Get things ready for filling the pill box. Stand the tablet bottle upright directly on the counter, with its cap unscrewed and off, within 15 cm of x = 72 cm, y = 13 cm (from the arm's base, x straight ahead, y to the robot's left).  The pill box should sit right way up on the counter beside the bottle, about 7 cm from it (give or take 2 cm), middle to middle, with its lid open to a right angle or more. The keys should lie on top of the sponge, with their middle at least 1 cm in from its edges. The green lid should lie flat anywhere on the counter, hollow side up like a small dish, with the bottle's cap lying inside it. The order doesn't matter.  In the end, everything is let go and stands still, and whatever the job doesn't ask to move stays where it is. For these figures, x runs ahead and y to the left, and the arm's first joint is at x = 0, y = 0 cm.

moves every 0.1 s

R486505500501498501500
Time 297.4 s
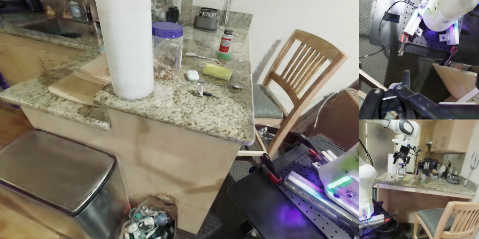C542 R633529376507594467425483437087e666466287

R471510501503495502500
R448517501505492504491
R431523501506490505491
R422526500506489505487
R419528500506489505495
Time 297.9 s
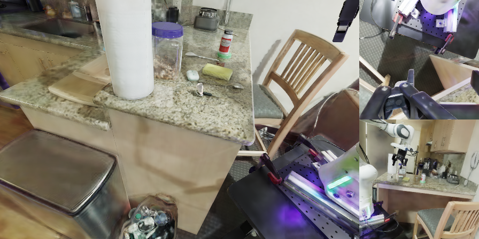C542 R613536376506596474434484426074e665465289

R419528501506489505490
R419528501506489505495
R419528501506489504490
R419527501506489504494
R419527502506489504489
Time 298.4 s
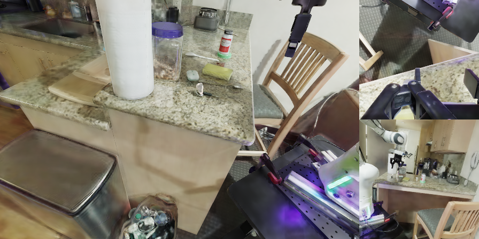C542 R583547376504599485449489415061e660461298

R418527502505489504494
R417526503505489503489
R416524504505489503494
R414524504505489502490
R414524505505489502495
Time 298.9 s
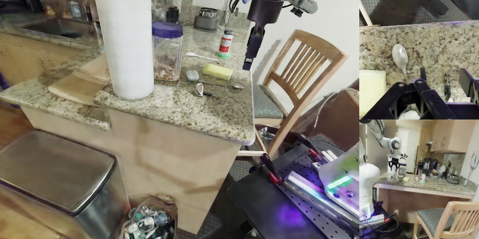C542 R557556375501600494464495407048e649457309

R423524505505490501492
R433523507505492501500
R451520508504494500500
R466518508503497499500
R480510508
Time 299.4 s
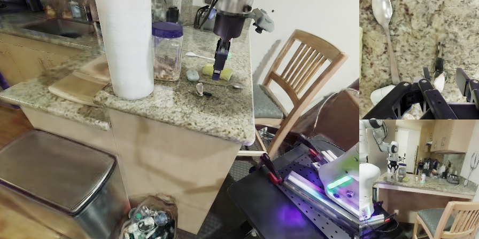C542 R535566375500600498475498403040e633457320

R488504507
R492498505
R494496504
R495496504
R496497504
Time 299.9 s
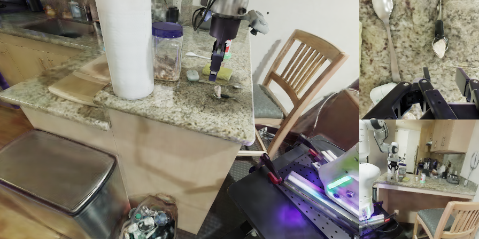C542 R533567376500600499475499403040e631457322

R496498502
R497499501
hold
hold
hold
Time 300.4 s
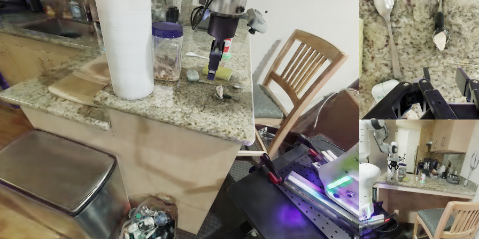C542 R532566376500600500475500403040e631457322

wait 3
R515500496500499500500
R525501493500498500500
R528502492
R533501490
R533501490500496501500
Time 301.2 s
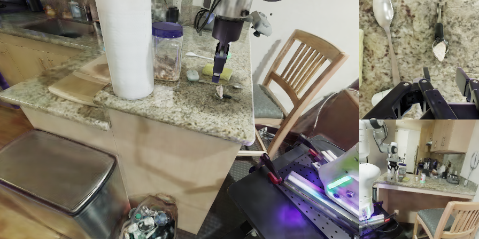C542 R537568375502600500474501403040e633457321

R532500490500496502500
R529501491500496502500
R525501492499496503500
R520501492499497503500
R516502493499497503500
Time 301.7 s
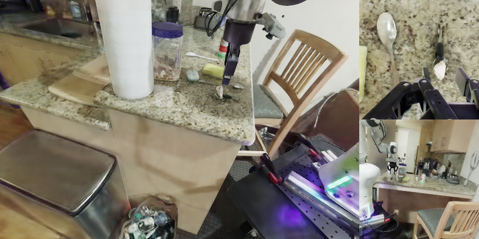C542 R544568374503600501476501403040e638457317

R513504493499497504500
R512506493499497504500
R512508494499497504500
R510506494499498504500
R508503495499498504500
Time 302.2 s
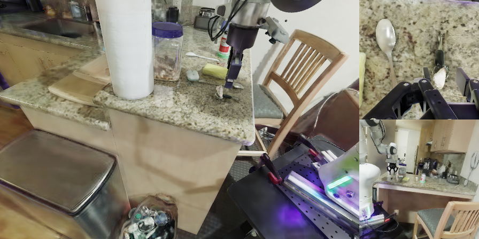C542 R546571373504600501477502403040e639457316

R506500495499498504500
R505499496499498504500
R505499496499498504500
R505500496499498504500
R505500496499498503500
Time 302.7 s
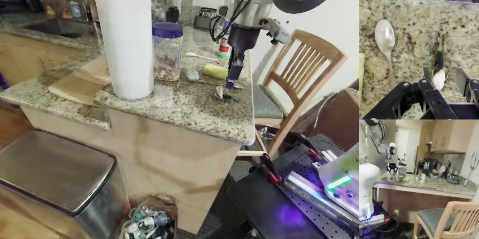C542 R547571373502600501478501403040e640456315

R504499497
R502499498
hold
hold
hold
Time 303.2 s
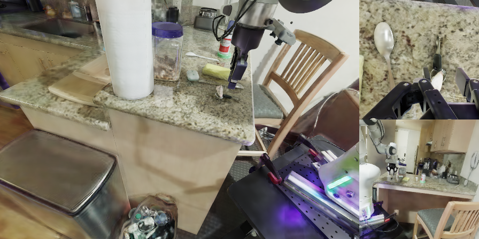C542 R548570372500600500479500402040e642457314

hold
hold
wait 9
R498499501
hold
hold
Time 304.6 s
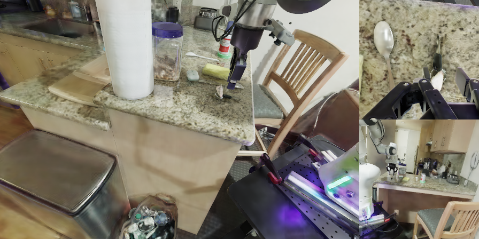C542 R548571372500600500479500402040e642456314

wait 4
R501503499
R501506499
R501509500
R501510500500501500500
R501511500
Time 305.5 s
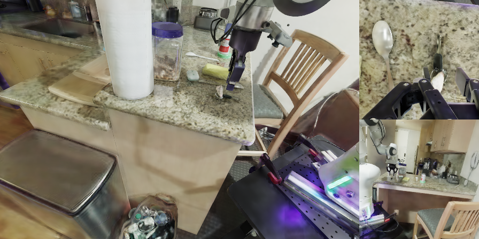C542 R548572372500600500479500402040e640456315

R501512500
R502512500
R502513499
R503513499
R503513499501502500500
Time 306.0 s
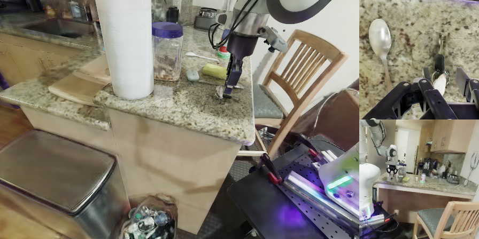C542 R547575372500600499479499402040e638457317

R504513499
R504513499
R504513499
R504512499
R504512499
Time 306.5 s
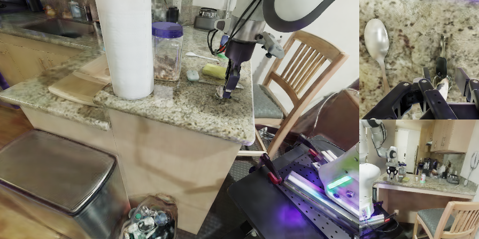C542 R547579372500600499479499402040e636457318

R504511499
R504510499
R504510498
R504510498
R504511498
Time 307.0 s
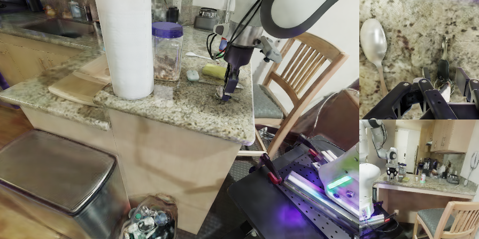C542 R547583372500600498479499402040e635457320

R504511498
R504511498
R500500500500500500500
hold
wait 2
R503499499501501500460
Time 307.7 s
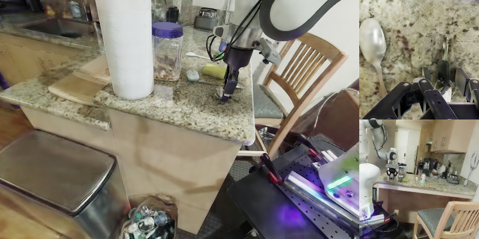C542 R547583372500600498479499402039e634457320

R505498498501502500460
R505498498501502500462
R506499497501502500472
R506499497501502500478
R506499497501502500479
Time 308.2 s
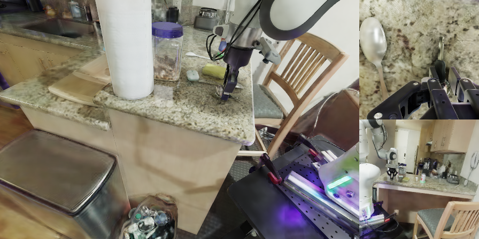C542 R546583373500600499479499402022e635457320

R506499497501502500479
R506499497
R506485498
R505471499
R506458517501504500490
R506450535501506499490
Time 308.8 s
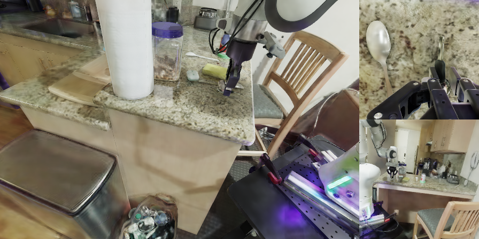C542 R547577374499600500476499403022e637457318

R506461548500507499490
R505476555500507498490
R505491556500505498490
R503500543499502497490
R501504544499501496490
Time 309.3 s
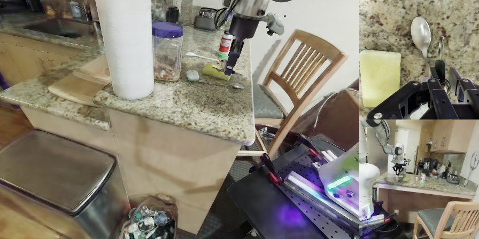C542 R549569390497600500465499406022e637457320

R501505547499501496490
R501504553499502497490
R501503544499501497490
R501506544499501497490
R501508540499500497490
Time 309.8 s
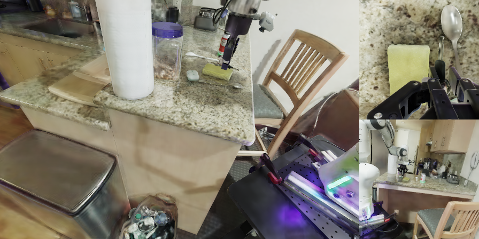C542 R550570403497600500460499408022e632458327

R501509539500500497490
R501508537500500497490
R500506528500499497490
R500508523500498497490
R500509520500497497490
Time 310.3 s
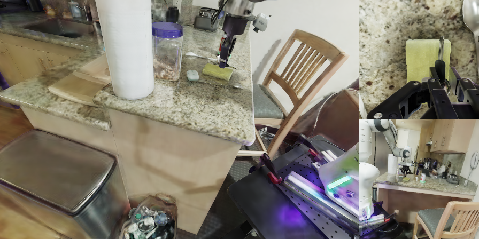C542 R550572411498600499456498410022e628459333

R500510518500497497490
R500510518501497498490
R500508517501497498490
R500509516501497498490
R500509515501497499490
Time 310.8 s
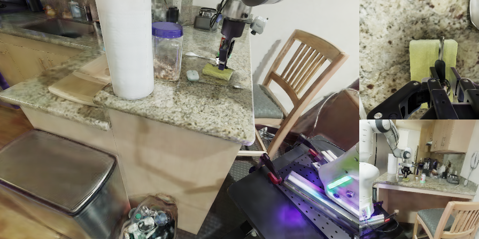C542 R550576413499600498456498410022e626460335

R499509514501497499490
R499508513501497499490
R499507512501497499490
R499505512502496499490
R499504512502496499490
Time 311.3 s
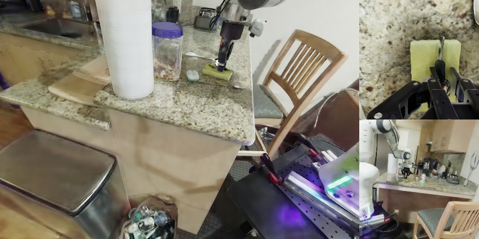C542 R550577414499600498455498411022e625460336

R500503512502496499490
R500503511501497499490
R500503511501497499490
R500502510501497499490
R499502508
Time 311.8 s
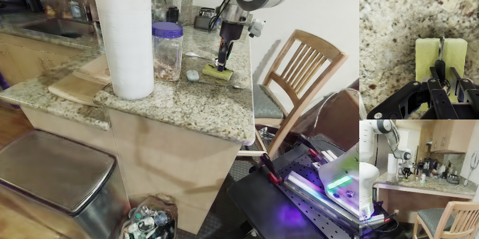C542 R550578416500600499457499409022e625461337

R499501505
R499500502
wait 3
R501499498
R501499498
R501499498
R501499498
R501499498
R501499498
R501499498
R501499498
R501499498
R501499498
R501499498
R501499498
R501499498
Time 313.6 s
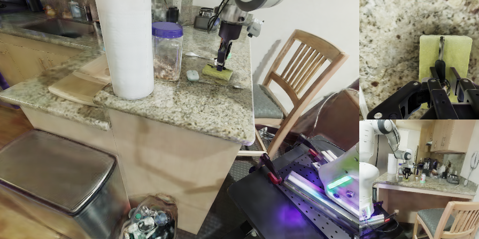C542 R550578417500600500458500409022e624461338

R501499498500500500514
R501500498500500500513
R501500498500500500513
R501501498500500500506
R499486497501503500500
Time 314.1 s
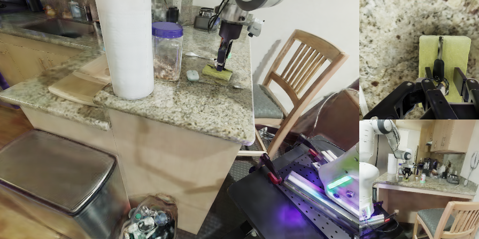C542 R550578417500600500458500409034e625461337

R496470497503505500500
R483465492511518502506
R482471492511519502506
R473477486516526504505
R477488489513522504500
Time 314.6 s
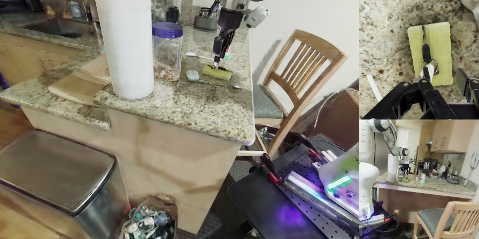C542 R544567414500599512442510419040e628459331

R473496489516527507505
R477500492514523508505
R474502491516526509505
R477502491514523509500
R473502489516525512505
